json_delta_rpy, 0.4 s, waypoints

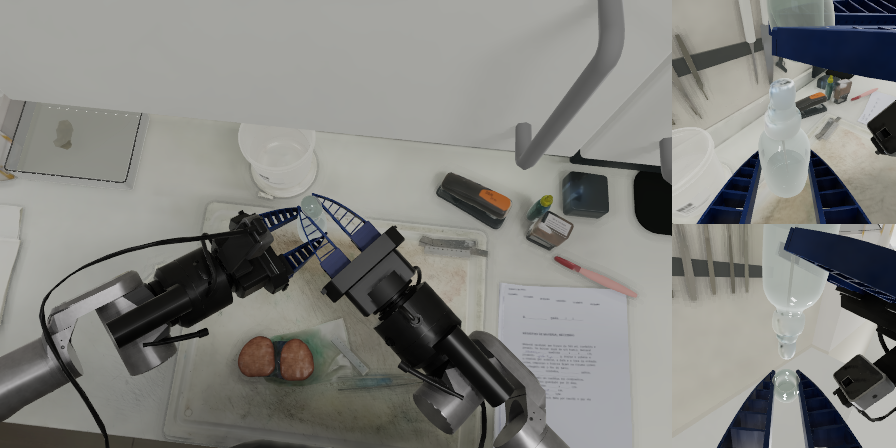R 399 37 292, 66 75 9, -74 67 -11, 20. L 406 45 182, 62 -74 -27, -76 -65 1, 41. Camera 161 -22 986, 30 3 -95, 12 -99 0

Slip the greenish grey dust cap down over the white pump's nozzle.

{"right": {"position": {"x": 5.8, "y": 6.8, "z": -1.6}, "rotation": {"roll": 2.9, "pitch": 1.0, "yaw": 1.4}, "grip": 0.10}, "left": {"position": {"x": 0.0, "y": -0.3, "z": 0.0}, "grip": 0.30}}
